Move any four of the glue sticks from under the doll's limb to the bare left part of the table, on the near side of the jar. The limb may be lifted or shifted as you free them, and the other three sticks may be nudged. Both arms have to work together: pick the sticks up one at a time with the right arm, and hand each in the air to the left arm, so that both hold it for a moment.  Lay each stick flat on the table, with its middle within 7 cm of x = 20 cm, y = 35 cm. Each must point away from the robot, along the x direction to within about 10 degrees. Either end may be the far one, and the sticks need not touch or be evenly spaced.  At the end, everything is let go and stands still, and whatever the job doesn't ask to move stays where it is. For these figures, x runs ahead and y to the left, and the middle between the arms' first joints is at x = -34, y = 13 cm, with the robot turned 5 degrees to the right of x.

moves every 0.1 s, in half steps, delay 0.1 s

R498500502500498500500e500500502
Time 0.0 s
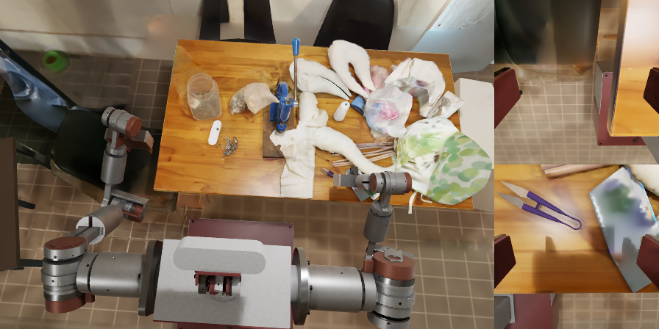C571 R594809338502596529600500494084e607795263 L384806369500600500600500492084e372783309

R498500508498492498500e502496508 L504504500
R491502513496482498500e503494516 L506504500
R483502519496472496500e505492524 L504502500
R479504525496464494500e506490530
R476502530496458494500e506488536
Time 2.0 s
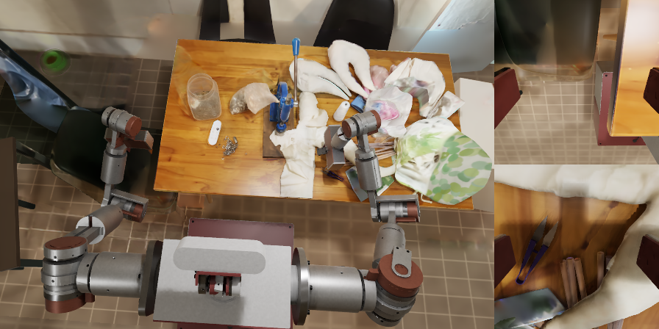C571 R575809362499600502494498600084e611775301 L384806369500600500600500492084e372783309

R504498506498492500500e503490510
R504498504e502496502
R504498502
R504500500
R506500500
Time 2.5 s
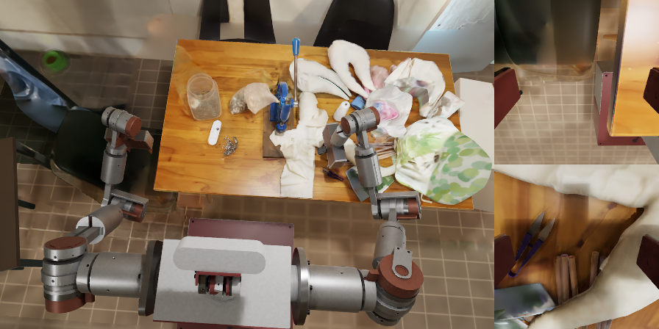C571 R575809363500600501488499599084e611773302 L384806369500600500600500492084e372783309

R504500502
hold
hold
R502500500500500500460 L500500500500500500460
R502500500500500500460 L500500498500500500460
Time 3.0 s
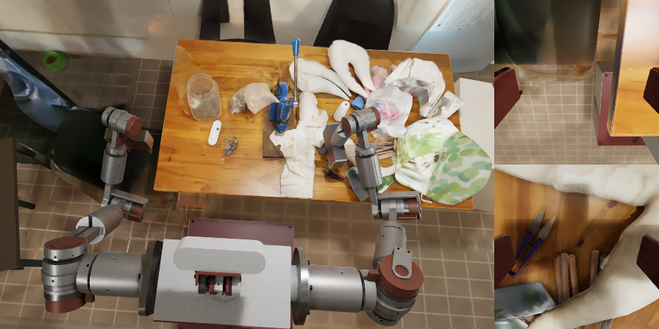C571 R576809363500600501488499599075e611773302 L384806369500600500600500492075e372783309

R500500500500500500460 L500500500500500500460
R500500500500500500466 L500500500500500500467
R500498500500500500480 L500500500500500500481
R500500500500500500493 L500500500500500500493
hold
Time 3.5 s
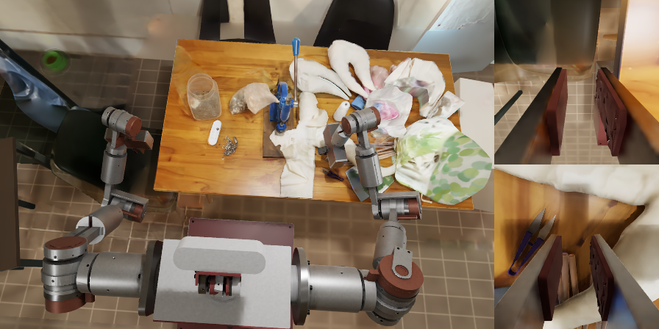C571 R576809363500600501488499599018e611773302 L384806369500600500600500492018e372783309

hold
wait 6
R500526502e500508492
R502578502e500526472
R504588498e502528466
R504544496e501514484
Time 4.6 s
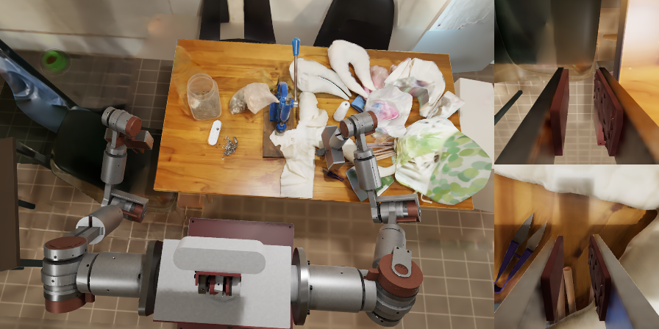C571 R576818363500600501488499599016e611776299 L384806369500600500600500492016e372783309

R502508498
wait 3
R500502502
R500506500
R500506500
R500504502
R500504500
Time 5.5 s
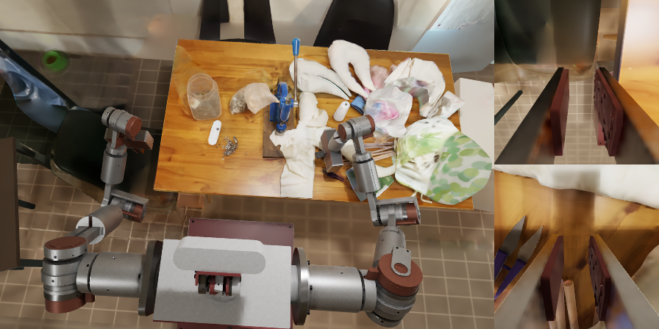C571 R576822363500600501488499599016e612778297 L384806369500600500600500492016e372783309

R500504500
R500504500
R500506500
R500506500
R500504502
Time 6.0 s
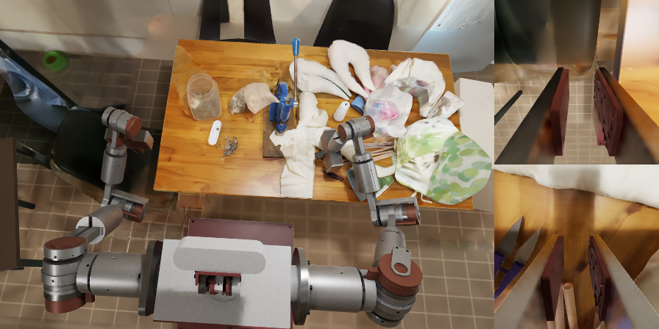C571 R576823363500600501488499599016e611778297 L384806369500600500600500492016e372783309

R500504502
R500504500
R500504500
R500504500
R500504500
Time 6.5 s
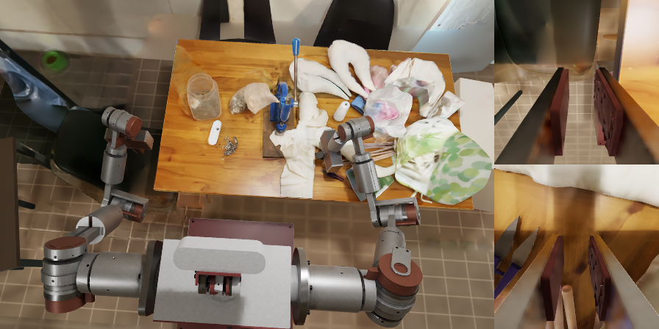C571 R576824363500600501488499599016e611778296 L384806369500600500600500492016e372783309

R500504500
R500504500
R500506500
R500504500
R500504500
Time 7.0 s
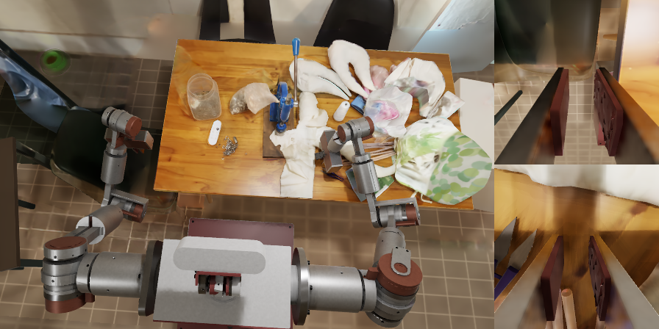C571 R576825363500600501488499599016e611778296 L384806369500600500600500492016e372783309

R500504500
R500504500
R500504500
R500504500
R500504502
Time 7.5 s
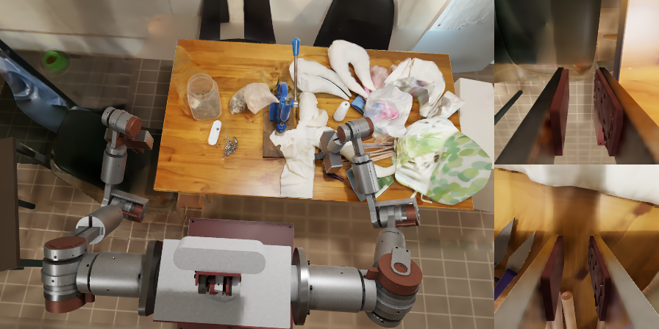C571 R576826363500600501488499599016e611779296 L384806369500600500600500492016e372783309

R500504500
R500504500
R500500500
R500500500
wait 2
R502488506
R505476510
R507486512
